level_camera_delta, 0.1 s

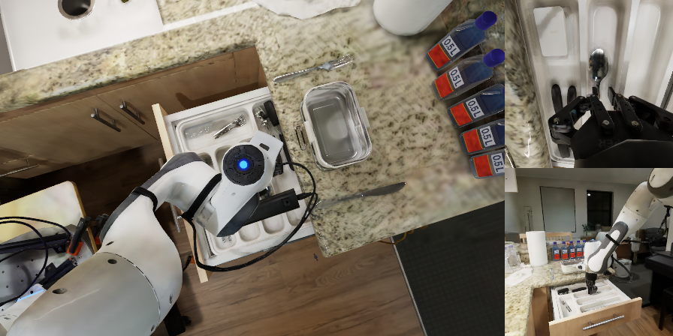R 24 858 84, 9 100 2, -95 10 -30, 23. Camera 772, 1 99 13, 100 -1 0

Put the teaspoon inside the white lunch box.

R504508505501500500501
